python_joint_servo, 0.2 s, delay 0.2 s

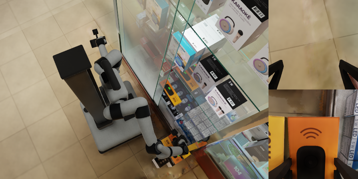R joints -10 69 -34 -73 -16 -30 -50, 341 -418 -233, -6 29 -95, 99 16 -1, 56. L joints 10 -1 85 -99 7 59 -2, 124 629 -199, 6 57 -82, 99 -10 0, 89. Torso joints 200. Base. Camera -45 -480 1554, 14 31 -94, 91 -42 0
right.servo_j([-0.175, 1.207, -0.596, -1.276, -0.285, -0.524, -0.875])
right.gripper.move(0.056)
left.servo_j([0.176, -0.017, 1.478, -1.725, 0.124, 1.034, -0.037])
left.gripper.move(0.089)
torso.move(0.200)
base.move(0.000, 0.000, 0.000)

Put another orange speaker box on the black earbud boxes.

right.servo_j([-0.140, 1.197, -0.533, -1.276, -0.303, -0.531, -0.896])
right.gripper.move(0.016)
